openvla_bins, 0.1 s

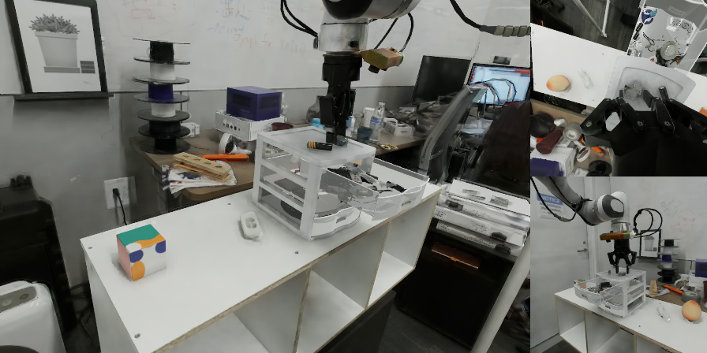R 153 -87 675, 2 92 39, -55 34 -76, 50. Camera 365, 9 -91 -40

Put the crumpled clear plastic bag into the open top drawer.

128 128 128 128 128 128 146
